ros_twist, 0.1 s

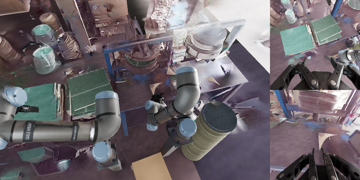R 399 -211 33, 80 -2 -60, 5 -99 11, 28. L 247 608 515, 30 -10 -95, -30 -95 0, 88. Camera -231 138 1261, 52 -13 -85, -26 -97 0

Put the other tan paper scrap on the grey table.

right_twist: {linear: {x: 0.010, y: 0.024, z: 0.027}, angular: {x: -0.52, y: -0.42, z: 0.30}}
right_gripper: {position: 0.028}
left_twist: {linear: {x: 0.000, y: 0.000, z: 0.000}, angular: {x: 0.00, y: 0.00, z: 0.00}}
left_gripper: {position: 0.087}
